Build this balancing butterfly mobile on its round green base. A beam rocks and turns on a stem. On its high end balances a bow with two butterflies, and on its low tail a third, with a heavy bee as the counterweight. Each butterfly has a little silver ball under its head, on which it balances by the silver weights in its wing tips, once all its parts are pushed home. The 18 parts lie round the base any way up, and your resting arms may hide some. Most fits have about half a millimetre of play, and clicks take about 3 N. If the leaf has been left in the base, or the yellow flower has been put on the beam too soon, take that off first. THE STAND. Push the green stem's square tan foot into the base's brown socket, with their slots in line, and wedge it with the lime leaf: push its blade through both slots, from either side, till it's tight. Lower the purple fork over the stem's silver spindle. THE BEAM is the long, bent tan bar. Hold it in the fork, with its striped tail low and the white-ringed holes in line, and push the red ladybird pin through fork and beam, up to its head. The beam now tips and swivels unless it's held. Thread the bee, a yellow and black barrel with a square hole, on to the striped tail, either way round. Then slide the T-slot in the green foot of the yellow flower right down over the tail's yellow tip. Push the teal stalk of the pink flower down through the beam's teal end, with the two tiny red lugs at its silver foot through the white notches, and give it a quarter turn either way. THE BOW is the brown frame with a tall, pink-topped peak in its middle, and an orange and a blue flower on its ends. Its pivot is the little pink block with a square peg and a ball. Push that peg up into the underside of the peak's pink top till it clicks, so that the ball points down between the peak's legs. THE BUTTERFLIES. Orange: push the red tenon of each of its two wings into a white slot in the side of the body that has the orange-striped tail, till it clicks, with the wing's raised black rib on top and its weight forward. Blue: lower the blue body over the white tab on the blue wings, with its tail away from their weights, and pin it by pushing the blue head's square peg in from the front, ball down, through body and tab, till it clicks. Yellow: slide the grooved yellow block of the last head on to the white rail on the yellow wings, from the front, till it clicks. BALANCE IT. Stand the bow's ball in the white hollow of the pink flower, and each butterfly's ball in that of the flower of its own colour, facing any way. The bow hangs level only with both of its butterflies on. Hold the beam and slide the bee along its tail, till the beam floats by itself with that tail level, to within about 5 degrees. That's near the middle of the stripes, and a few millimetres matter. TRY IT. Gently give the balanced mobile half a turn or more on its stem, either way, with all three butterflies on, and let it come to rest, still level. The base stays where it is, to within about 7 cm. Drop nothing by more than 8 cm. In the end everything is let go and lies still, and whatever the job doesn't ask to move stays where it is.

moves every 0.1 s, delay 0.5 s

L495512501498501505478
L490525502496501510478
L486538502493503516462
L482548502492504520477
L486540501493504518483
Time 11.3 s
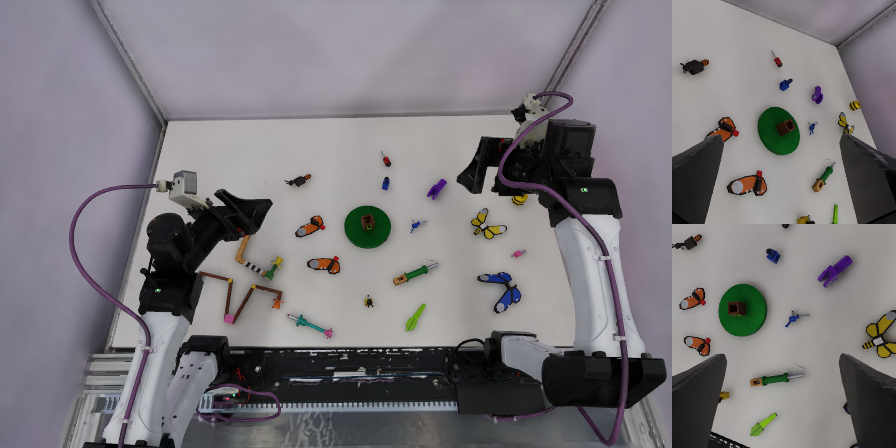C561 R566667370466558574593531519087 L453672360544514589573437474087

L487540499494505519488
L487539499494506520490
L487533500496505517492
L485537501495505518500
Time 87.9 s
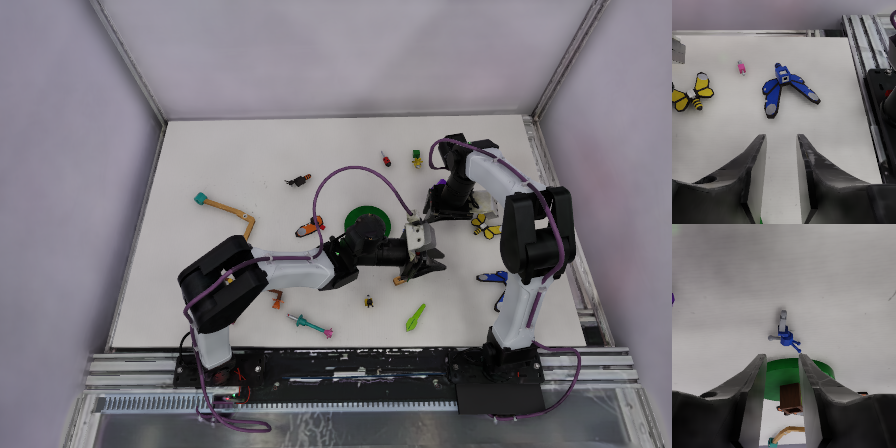C561 R552729379494600497488497401026 L552698337599512501501500400022

R495495497503500500500
R495494497
R496494497
R497493500
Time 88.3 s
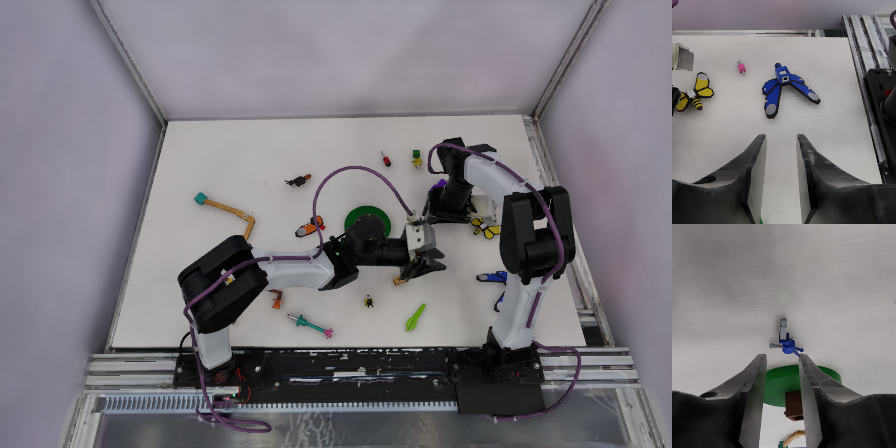C561 R552730380494600498485497401026 L552698337599512501501500400022

R499496501
hold
hold
hold
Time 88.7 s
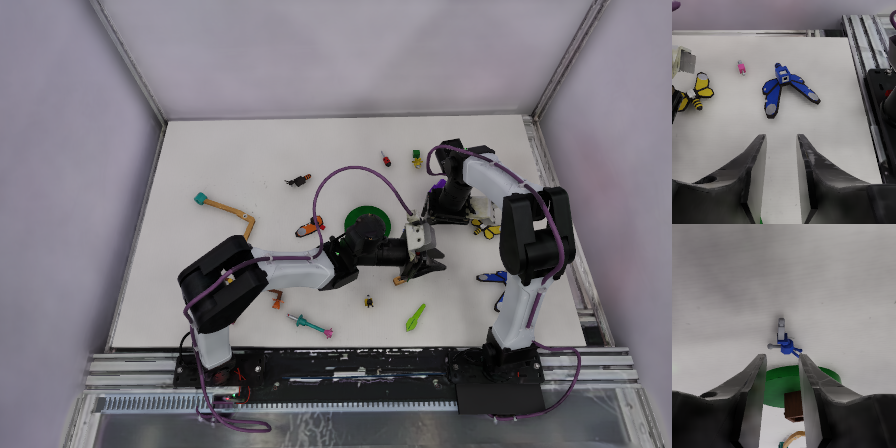C561 R551730379495600499485498401026 L552698337599512501501500400022

hold
hold
R500509500
R500516500
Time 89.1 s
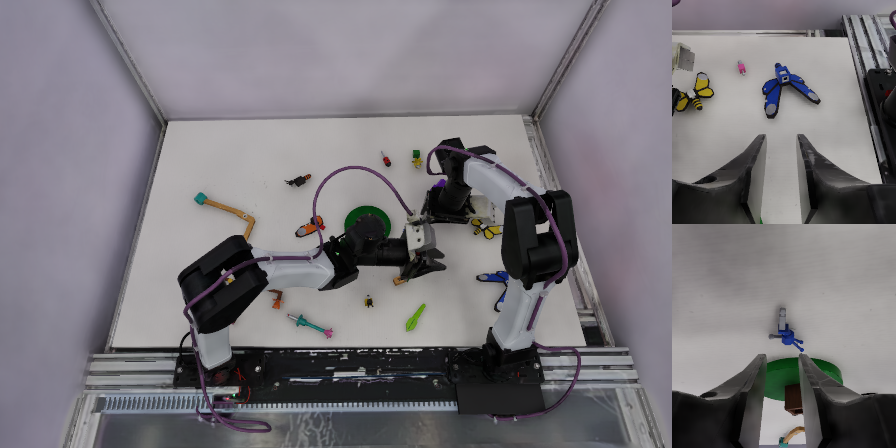C561 R551729379494600501485501401026 L552698337599512501501500400022

R500521500
R499521501499499499500
R499520503
R499520503
R499523501
R500524498496500499500
R500523498496500500500
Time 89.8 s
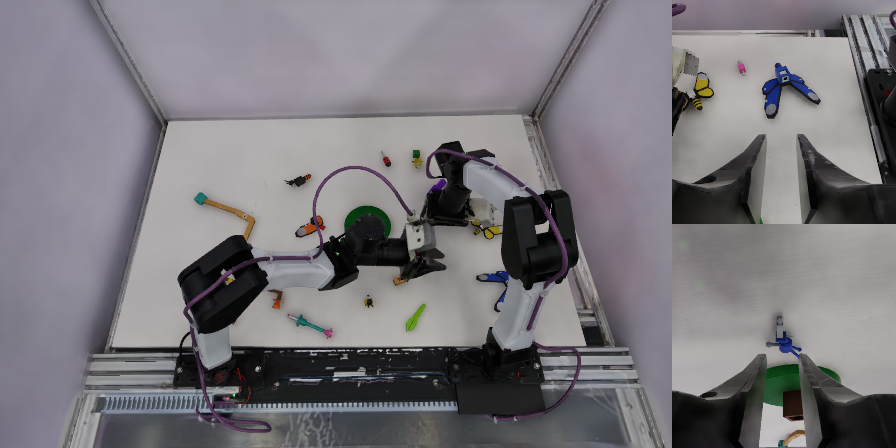C561 R551731379494600502485501401026 L552698337599512501501500400022

R500522499497500500500
R500519499497500500500
R500516498497500500500
R500514498497500500500
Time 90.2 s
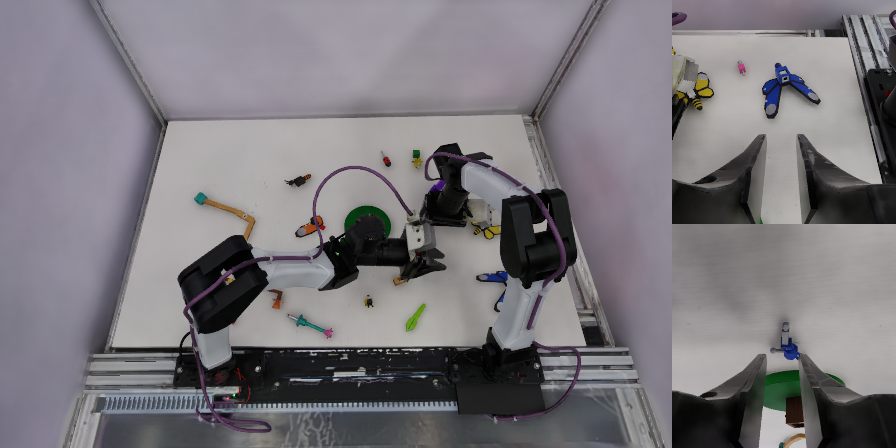C561 R550734380495600503485502401026 L552698337599512501501500400022

R500513498497500500500
R501513497496500500500
R500512497496500500500
R500511497496500500500
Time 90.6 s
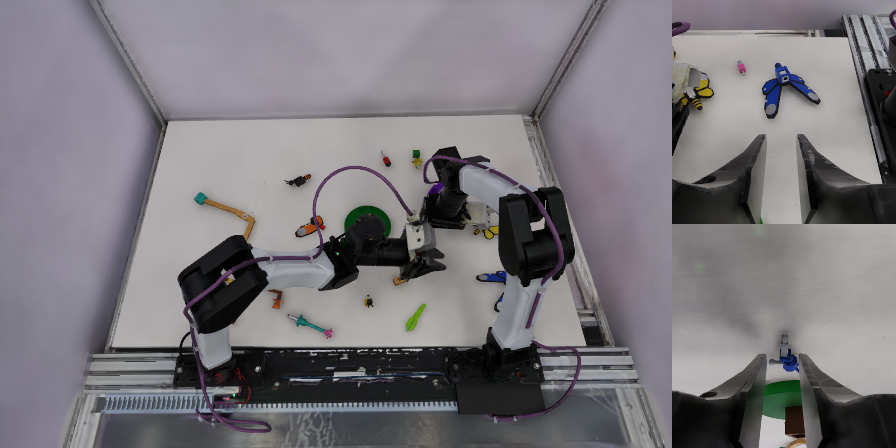C561 R550736380495600504485503401026 L552698337599512501501500400022

R500506499
hold
R500498501
R500497501501500500473
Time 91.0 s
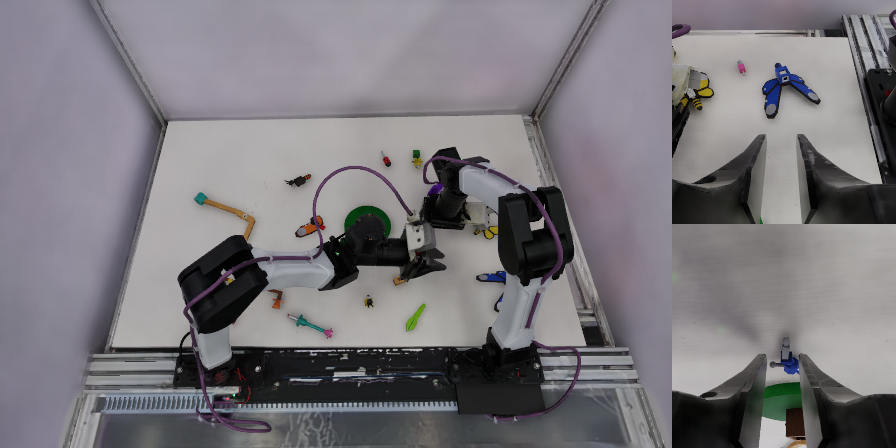C561 R550738380495600503485502401026 L552698337599512501501500400022

R499497502501500500473
R500497502501500500482
R500498502
R500498502
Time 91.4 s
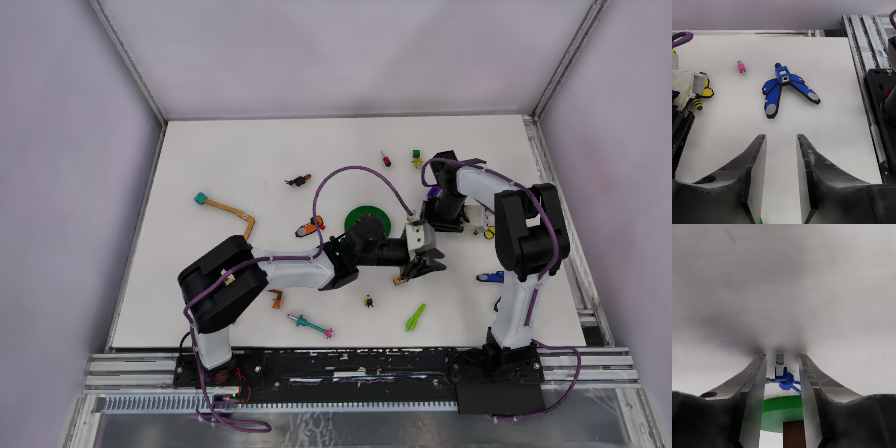C561 R550740379495600500485499401026 L552698337599512501501500400022

R500498501
R500498501
R500498502
R500498501
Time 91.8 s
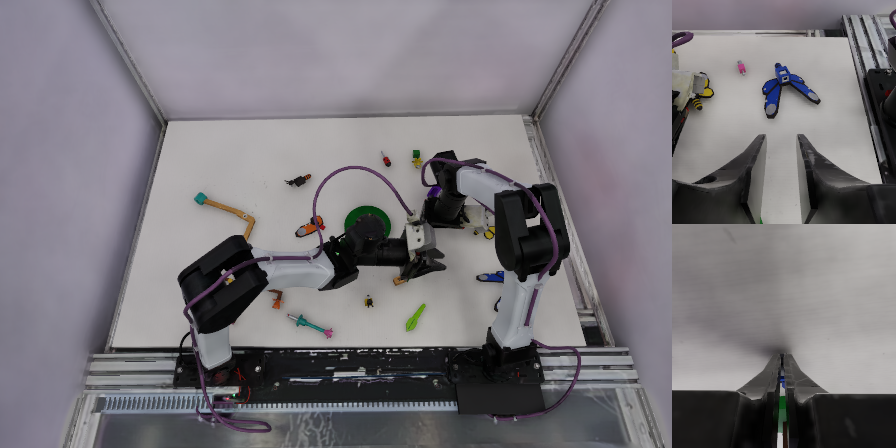C561 R550740379495600500485499401004 L552698337599512501501500400022

R500498501
R500498501
R500498501
R500498501
R500498501
R500498501
R500498501
R500498501
R500498501
R500498501
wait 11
L492501504507502501504
R500501500 L485501507515503502500
L478502509521505504500
L474499510525506504500
L473492511528507503500
L473490509529508502500
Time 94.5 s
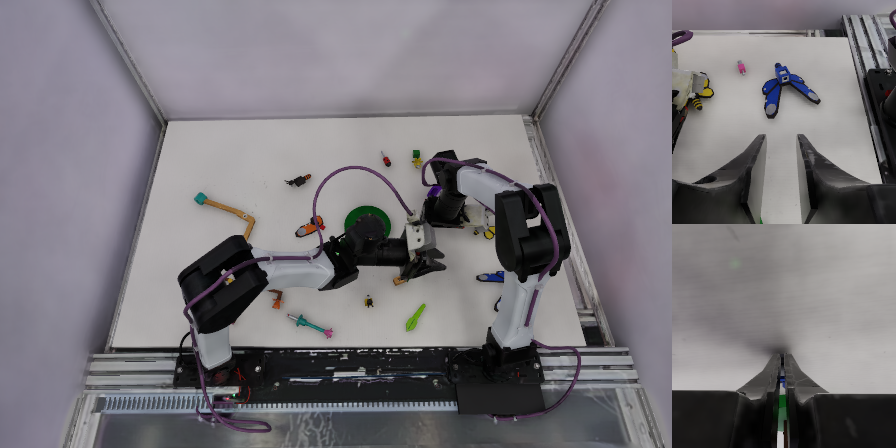C561 R550739379495600501485500401004 L552698337599513501501502400023

L473493507529509503500
L473497506529509504500
L473498507529509505500
L473498506528510505500
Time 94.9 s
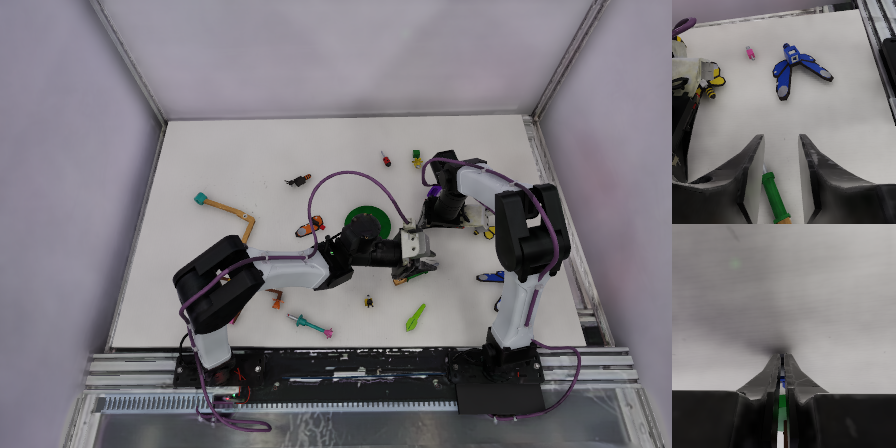C561 R550739379495600501485500401004 L546701340598518501498518402025

R500499498 L473498506528510505500
R500497498 L473499506528510505500
R498483495498499501496 L472501505528510505500
R497468493498499502496 L473501504528510505500
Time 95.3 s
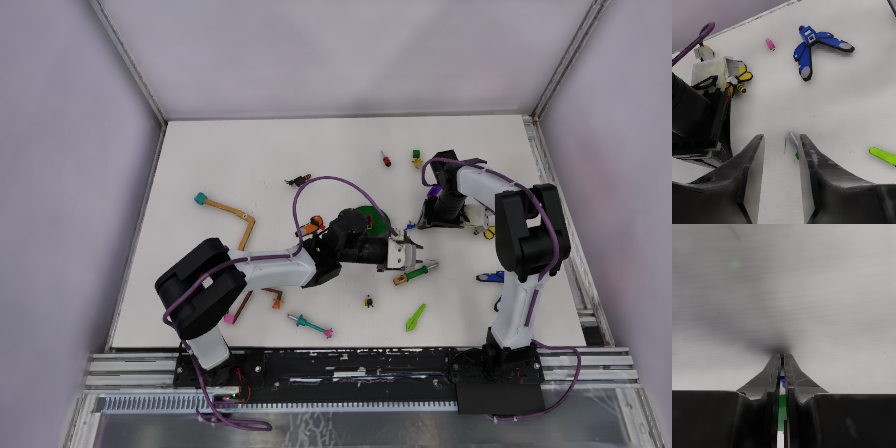C561 R550739379495600501485500401004 L538700343597523500490545411025

R490461483495497505496 L475500504525509504500
R483460472492495509496 L478499503523509504500
R479467461489493512496 L480499502520508503500
R476473454486491514496 L481500501519508503500
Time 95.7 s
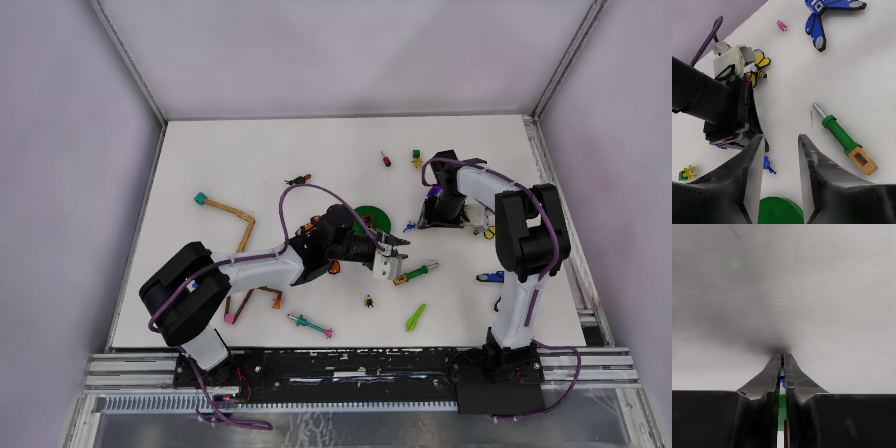C561 R550739379495600501485500401004 L532701345596527500482563424025

R475474453485490515496 L480500501519508504500
R474473453485490515496 L481499501518508503500
R475474455485491515496 L481499501518508503500
R478476460487492514496 L483500500516507503500
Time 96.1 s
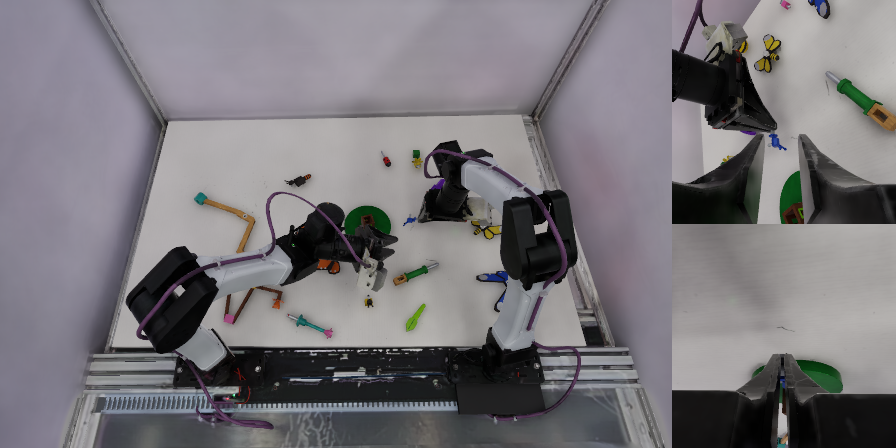C561 R548728377492600501487500401004 L526701348595532501475577441025

R481479466488493513496 L485501499514507503500
R484481471490494511496 L487500498512506502500
R486485476491495509496 L489499498509506501500
R488486479492496508496 L495500496505505500500
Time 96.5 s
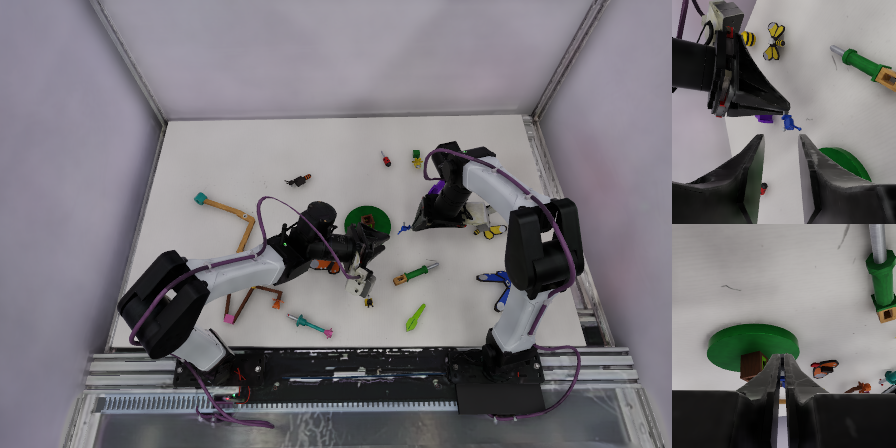C561 R541720365480597489496488401004 L521702350593535503469586459025

R489487482493497508496 L501500496503504500500
R490487484494497507496 L505501495501504500500
R490487485495497507496 L507503495500503500500
R490488484495497507496 L509504496
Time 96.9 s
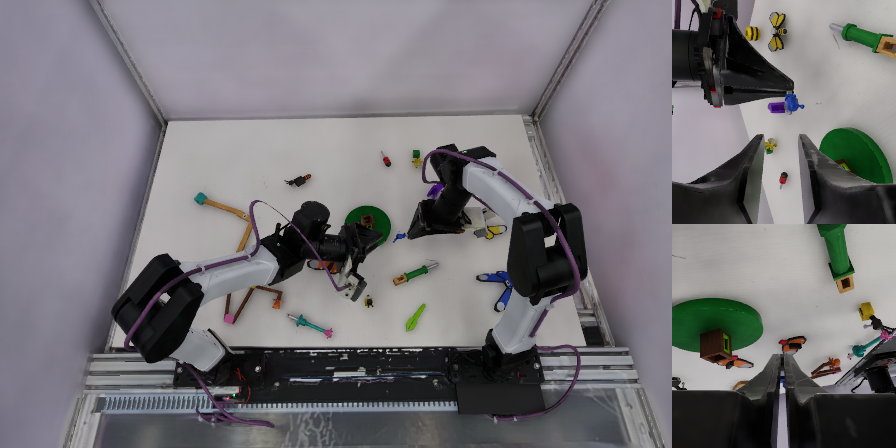C561 R538717360475595482501482402004 L518702350593538504465589469025

R490488485494497507496 L511504496500503499500
R492489486494498507496 L510502498
R493492488494498506496 L507498501
R494493490495498505496 L505496502
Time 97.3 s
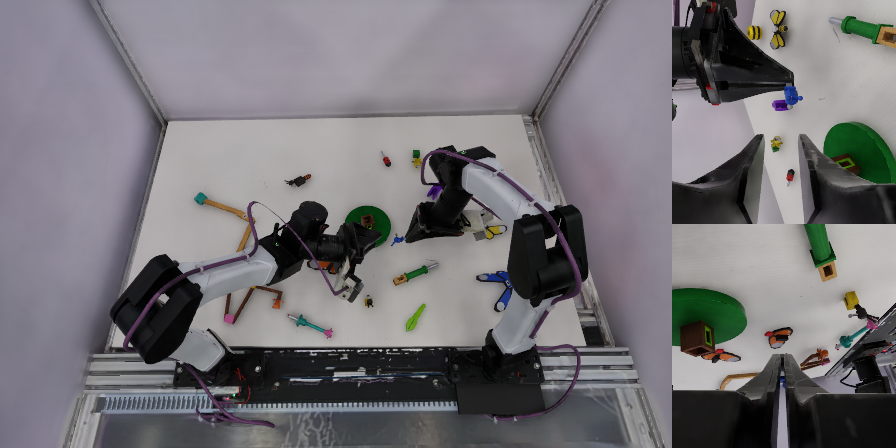C561 R536715357472594479504479402004 L518703350592538504464589472025

R495494491496498504496 L505495501
R495494492496499504496 L504496501
R495494492496499504496 L504496501
R495495493497499504496 L504496500
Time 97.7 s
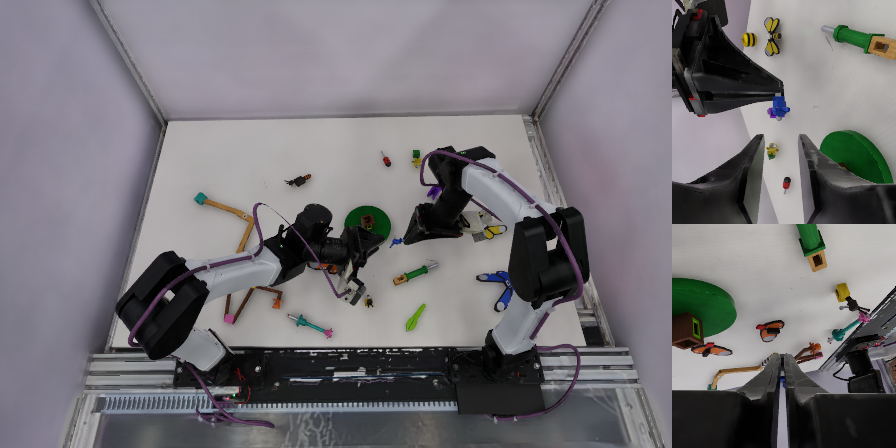C561 R535713355470593477505478403004 L520705350592539502463589472025

R497496496498499503496 L503496500
R498497498 L503495500
L502496501
L501498500
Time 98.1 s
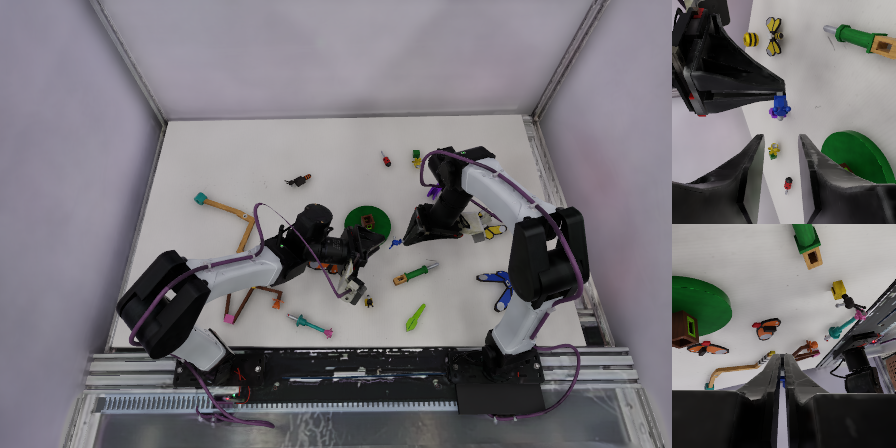C561 R535713354469592475506476403004 L520705350592538502464589472025

hold
hold
hold
L506503498
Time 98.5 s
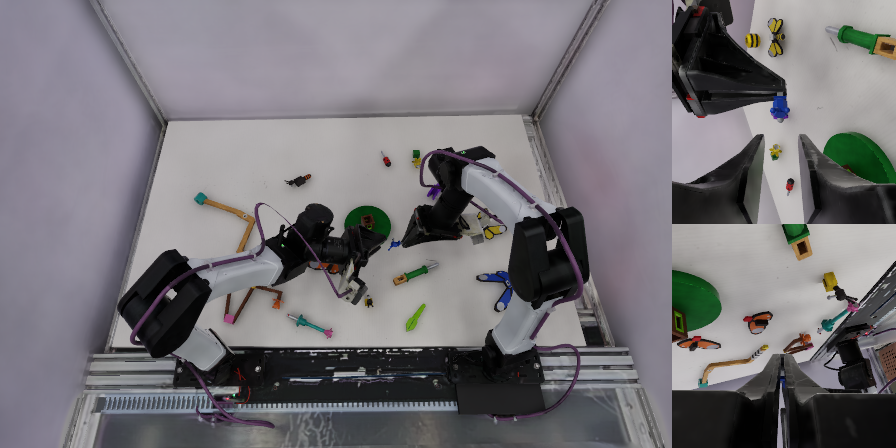C561 R534711353467590473508474404004 L521704350593537502465590473025

L510505497
L513506496
L510503499
L508500503500497500500
L507499506501496499500
L507501506501496500500
L507504505500496500500
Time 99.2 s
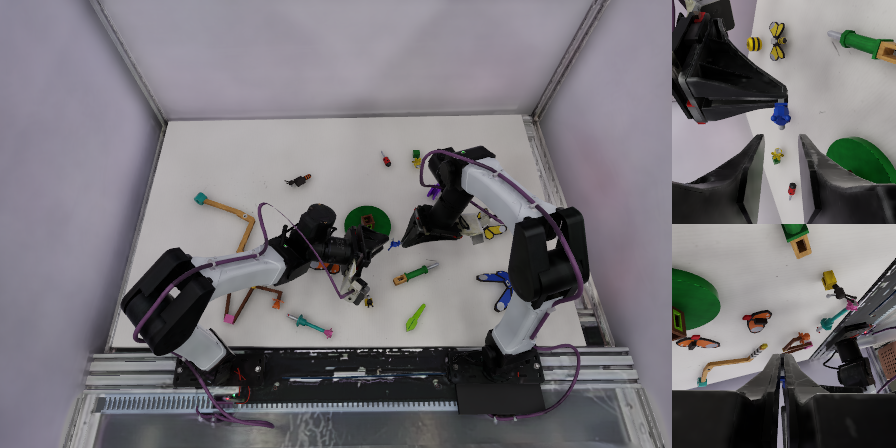C561 R534711353467590473508474404004 L523705348593538500464589474025

L508503505500496500500
L506501506500496500500
L503500506501496500500
L501499506501496500500
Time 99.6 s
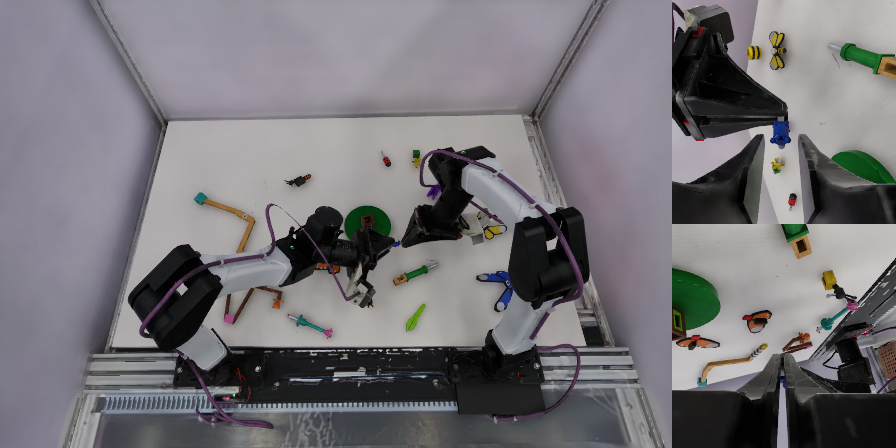C561 R534711353467590473508474404004 L526706348593537499464590474025

L499499506501497500500
L499500505500497501500
L499500505
L499500504
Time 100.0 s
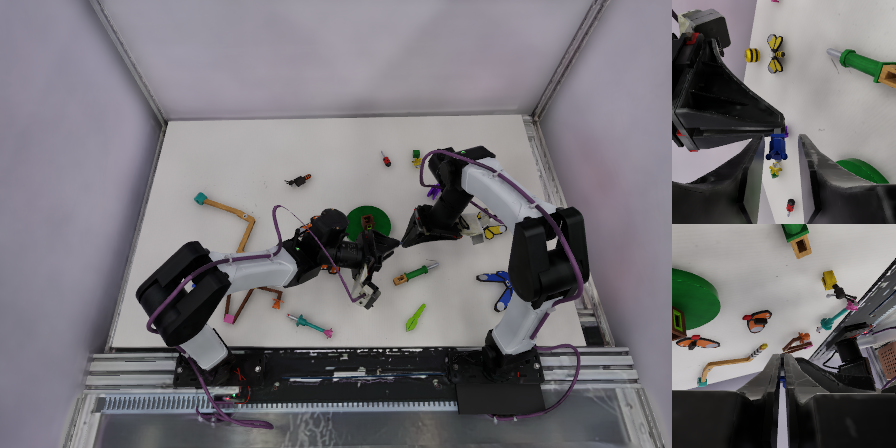C561 R534711353467590473508474404004 L528707348593537499464590473025

L499501503
L498503501
L499502500
L499502499
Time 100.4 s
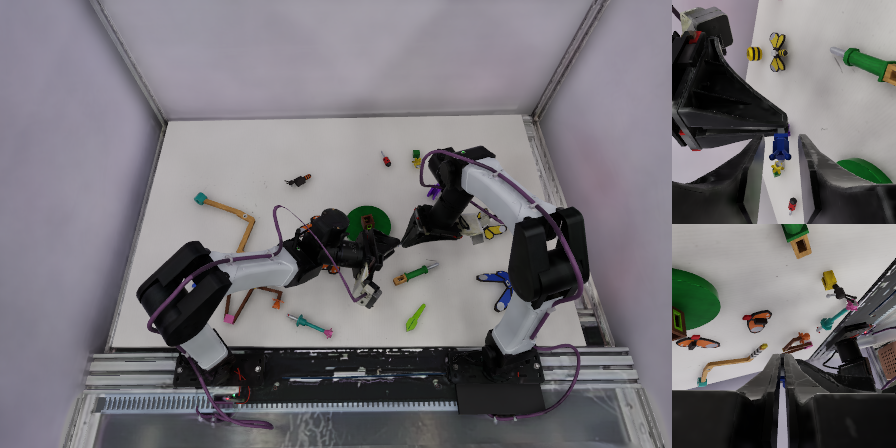C561 R534711353467590473508474404004 L528706349593536501465590474025

L499502499
hold
hold
hold
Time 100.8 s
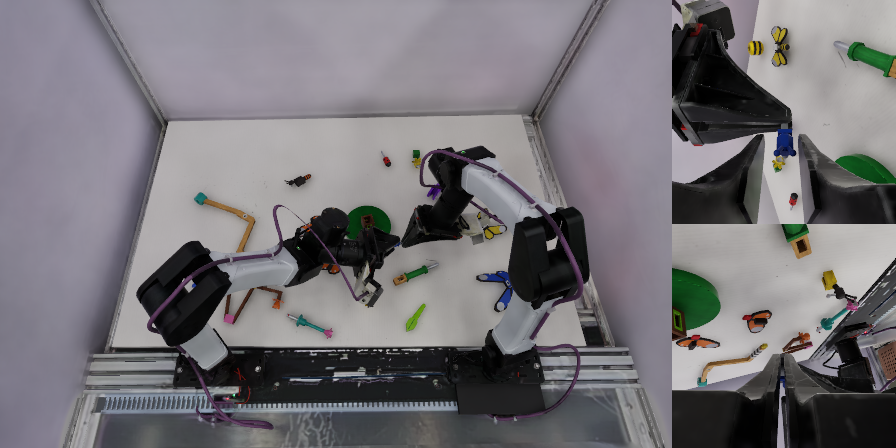C561 R534711353467590473508474404004 L528706349593537503465590473025

L500499500500500499475
L500499500500500499475
L500499500501500499483
L500499500501500499489
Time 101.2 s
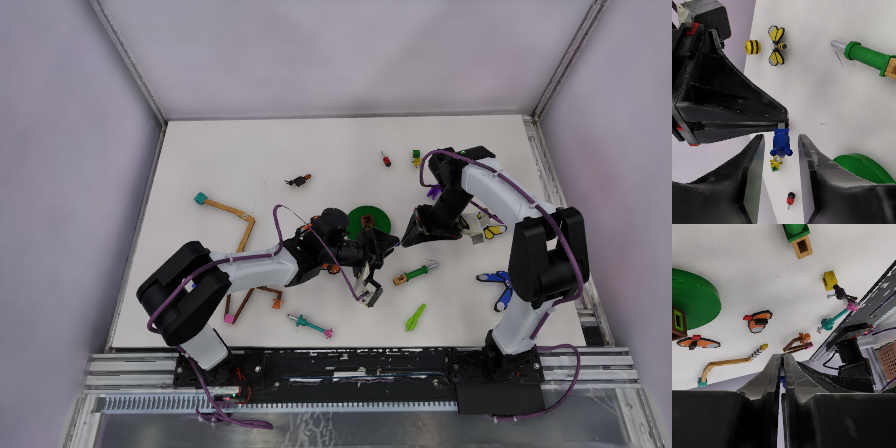C561 R534712353467591473508475404004 L528707349593538503464589473025

L500499500501500499489
L500499500501500499489
hold
hold
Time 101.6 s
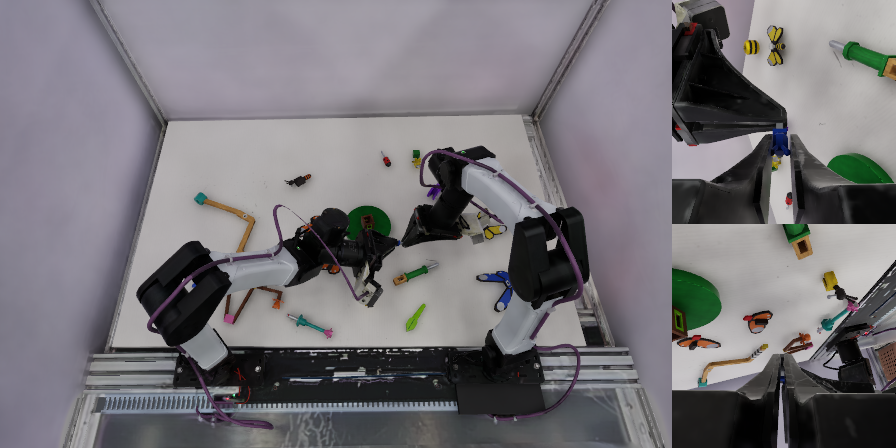C561 R534712353467591473508475404004 L528707349593538503464589472012

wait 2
R500500500500500500514
R500500500500500500511
R500500500500500500510
L499503498
L498507497498501503490
L498507497498501503490
L498507497498500503490
L498506498498500502490
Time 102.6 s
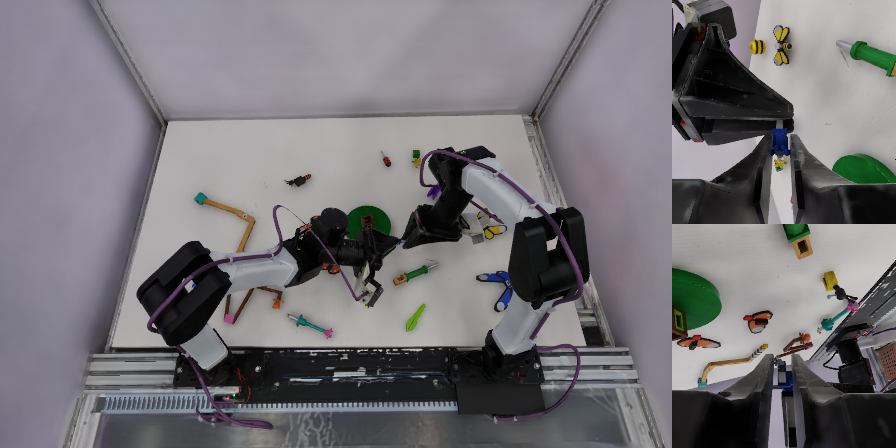C561 R534712353467591474508475404015 L529705350594535504467591475012

L498505498
L499503499
L499502499
hold
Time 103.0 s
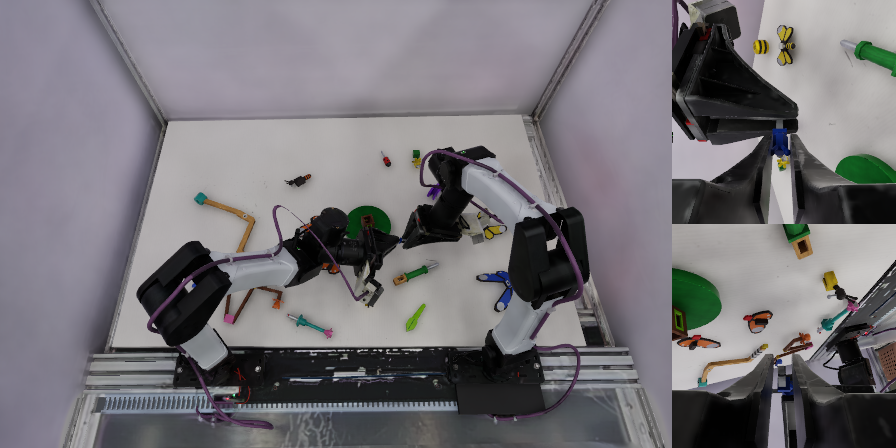C561 R534712353467591474508475404015 L528706350593536503466590474012

hold
hold
hold
R506488504
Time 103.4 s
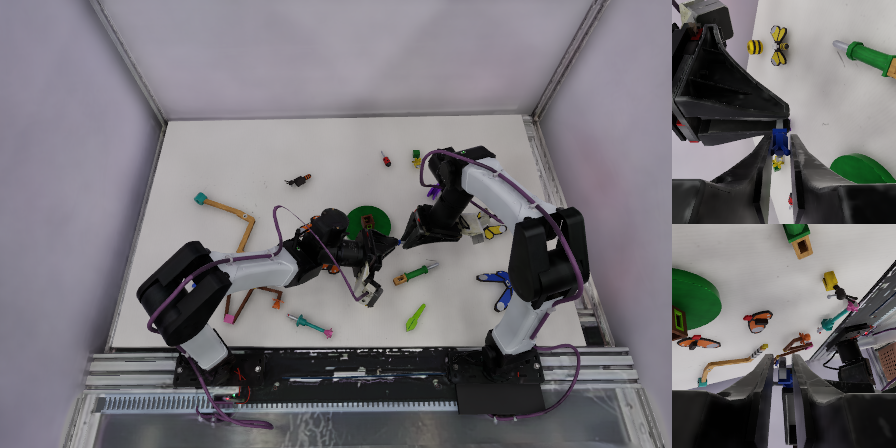C561 R534712353467591474508475404015 L528707349593537503465590473012

R512476507 L500500500
R526479503502499497520 L501500500
R539491493502497493520 L502500500
R546506481501495490516 L503500500499500499490
R548513475501493488500 L510501497494498498490
R548517474502492488500 L517503496490496496490
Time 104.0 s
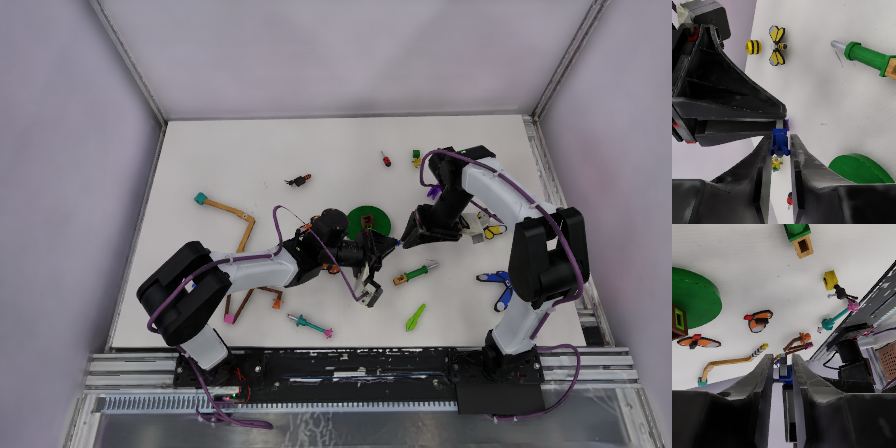C561 R534709354467591475509477403015 L528707349593537503465590473012

R549519475503492488500 L523504494487494495490
R537516482502493491500 L519500499490494495490
R537516485503493491500 L520495502490493493490
R538517486504492490500 L522491505490492492490
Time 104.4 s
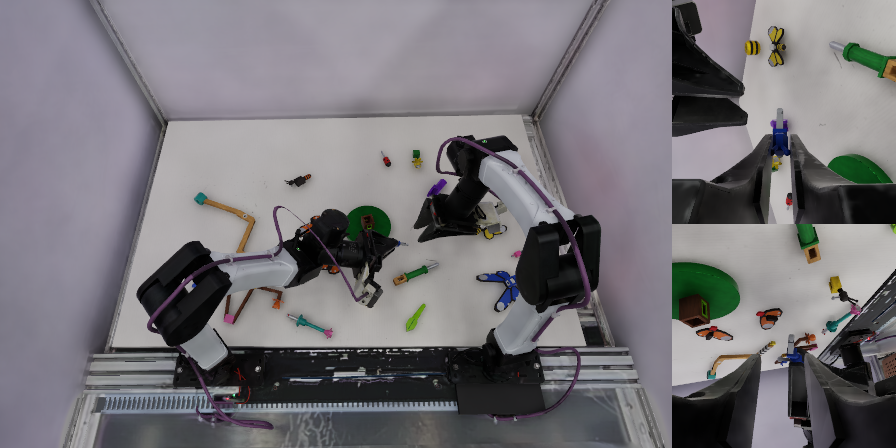C561 R547706354473595481509483402035 L529708348593537502465589470012

R545520483504492489500 L527491503488491491490
R536516486503494491500 L523489503491493492490
R536516487504493491500 L524486504491492491490
R538517487505492490500 L525485506490491490490
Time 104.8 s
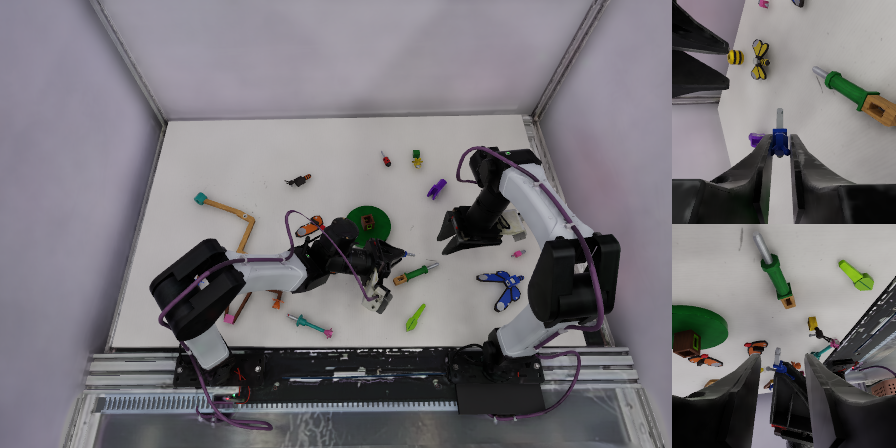C561 R557708350481597484512486402035 L532712345593537500466585459012

R545521484505492489500 L530487504489490489490
R537516488504494490500 L525487504491492491490
R537516489504493490500 L524487504491492491490
R538517488504492490500 L525484506490491490490
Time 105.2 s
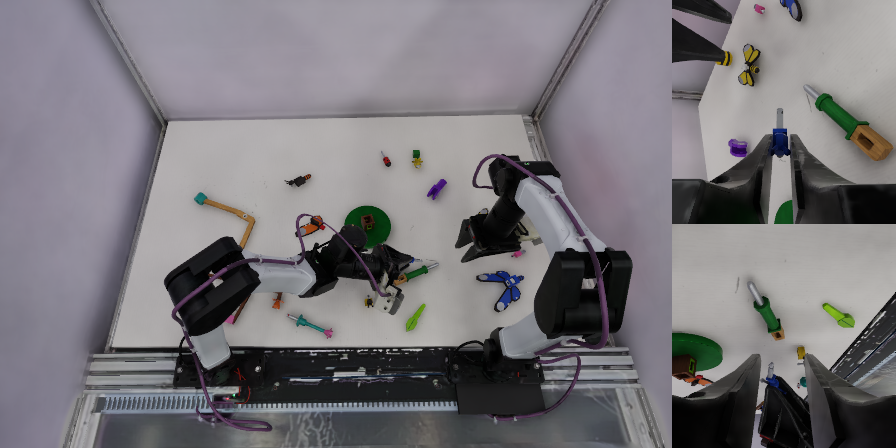C561 R568712346490599489515491402035 L538714343594534502472579446012

R545520485504491489500 L530485505488491489490
R537516487503493490500 L525487504491493490490
R537516489504492490500 L526488503489492490490
R538517489504491489500 L529487503487490489490
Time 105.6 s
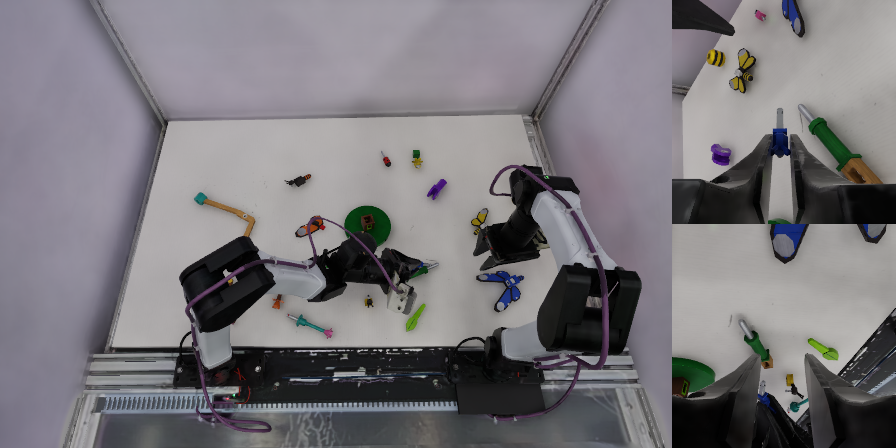C561 R578714343497600494518494402035 L542716341595532503477574436012

R537518488503492490500 L530486503488491489490
R533522490502494491500 L534488500485490488490
R524525496502494493500 L536490499482488488490
R516523498500495495500 L540490499479486487490
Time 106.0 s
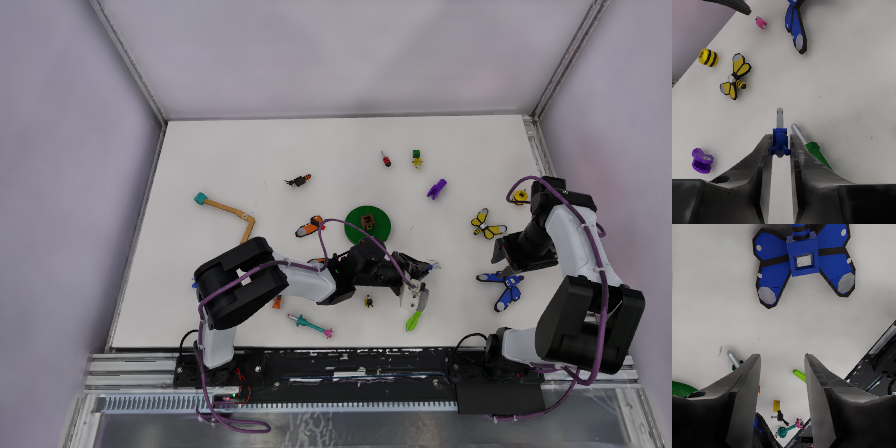C561 R588718340505600499522498402035 L548718340596528505484566427012

R511516499500496496500 L543491498478486486490
R508510501500497497500 L542491498477485486490
R506509499 L541491500476485485490
R504509497 L540491500476485485490
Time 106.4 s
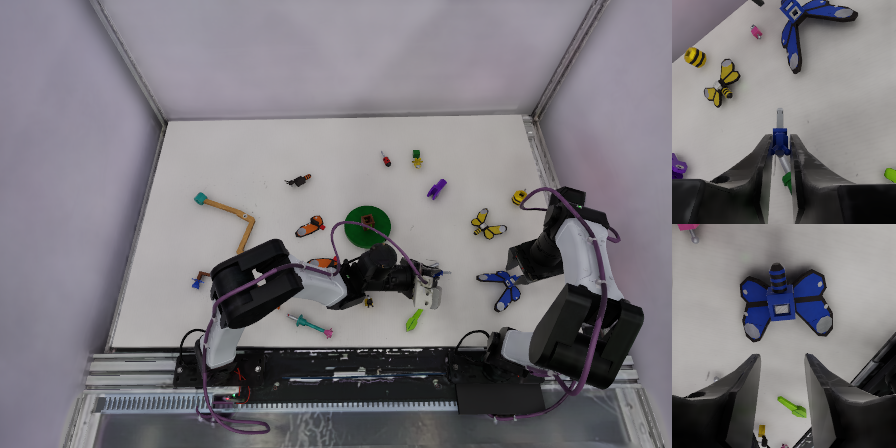C561 R597723336512599504526501403035 L557720337597524509494553415012

R504509496 L540490499476485485490
R503508496 L530487502483488488490
R502506498 L527487502484488488490
R501504499 L524487504486489489490
